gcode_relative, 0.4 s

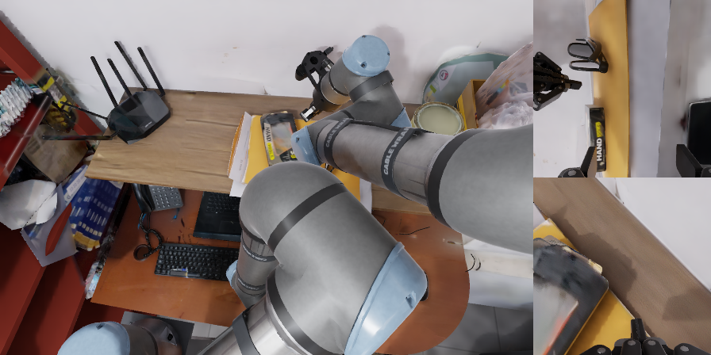R 633 23 619, 27 32 -91, 77 -64 0, 0. L 373 27 584, 94 14 -30, -31 1 -95, 71. Camera 74 -2 1322, 44 14 -88, 15 -98 -8

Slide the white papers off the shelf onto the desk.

T1 G91 G1 X1.8 Y0.4 Z-9.2
T2 G91 G1 X2.9 Y0.2 Z4.6 A0.0 B0.0 C0.0 S30.2
